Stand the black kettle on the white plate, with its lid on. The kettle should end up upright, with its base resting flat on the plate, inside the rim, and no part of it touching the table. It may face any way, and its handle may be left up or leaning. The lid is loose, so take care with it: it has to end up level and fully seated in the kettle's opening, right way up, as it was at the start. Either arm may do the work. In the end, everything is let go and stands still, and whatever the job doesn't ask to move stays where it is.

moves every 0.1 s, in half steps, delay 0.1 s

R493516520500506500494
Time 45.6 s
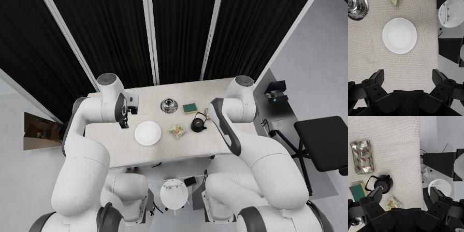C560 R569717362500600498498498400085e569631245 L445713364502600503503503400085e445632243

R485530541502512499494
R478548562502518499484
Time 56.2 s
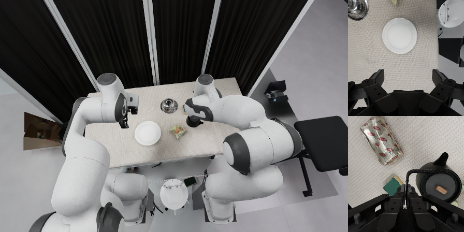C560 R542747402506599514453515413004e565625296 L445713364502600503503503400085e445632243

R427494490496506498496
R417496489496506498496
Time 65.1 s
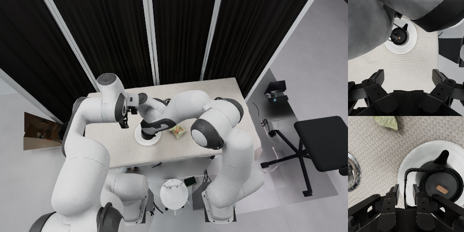C560 R470773391507599512451514414026e542643325 L445713364502600503503503400085e445632243

R506490499
R506492499
R506492499
R507492496
R507492496
R506476494
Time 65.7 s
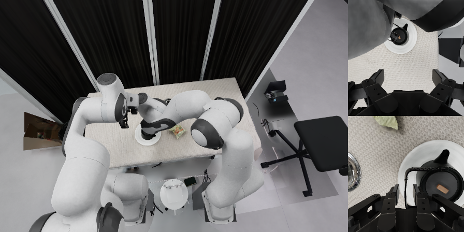C560 R470772391507599512450514414026e542643325 L445713364502600503503503400085e445632243

R504464491
R502430483499498498513
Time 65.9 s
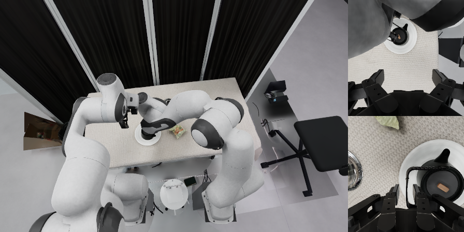C560 R469770392506599513450514414026e542642324 L445713364502600503503503400085e445632243

R499400475497498499513
R501416474496498498511
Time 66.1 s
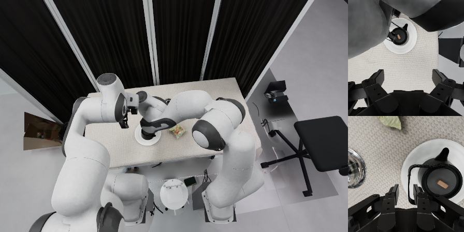C560 R469765392506599513450515415038e543640322 L445713364502600503503503400085e445632243

R505442476
R507478480
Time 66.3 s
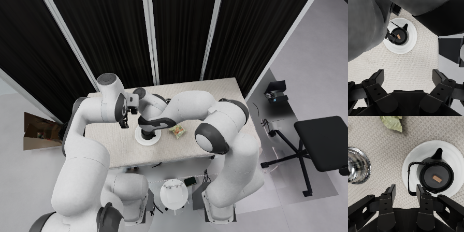C560 R468757391507599515451516415038e545637319 L445713364502600503503503400085e445632243

R507504480493500500500
R506514483493500500500
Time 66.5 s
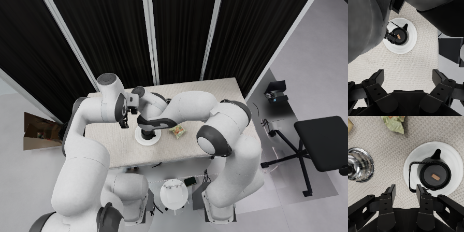C560 R469756391507599515451517415038e545637317 L445713364502600503503503400085e445632243

R504512484493500500500
R500508488
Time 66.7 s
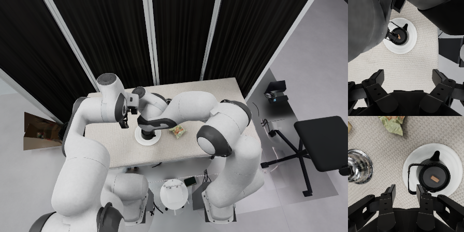C560 R470758390507599513450515415038e545636317 L445713364502600503503503400085e445632243

R498504492
R496502498
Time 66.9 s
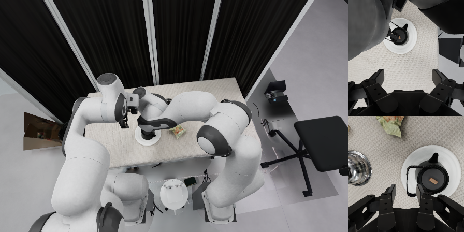C560 R470758389507599512451514414038e545636317 L445713364502600503503503400085e445632243

hold
hold
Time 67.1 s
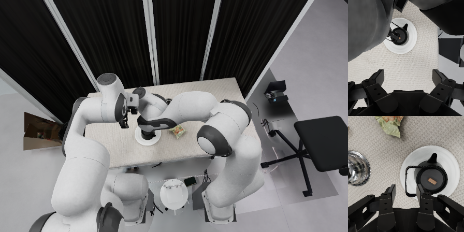C560 R470758389507599512451514414038e545637317 L445713364502600503503503400085e445632243

hold
hold
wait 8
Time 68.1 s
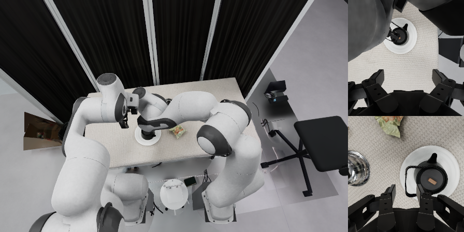C560 R470758389507599512451514414038e545637318 L445713364502600503503503400085e445632243

hold
hold
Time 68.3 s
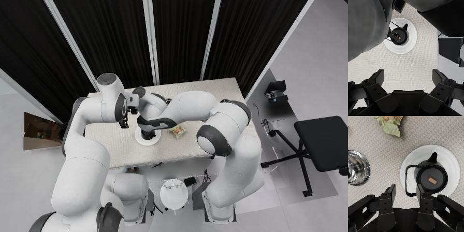C560 R469758389507599512451514414038e545637318 L445713364502600503503503400085e445632243

done
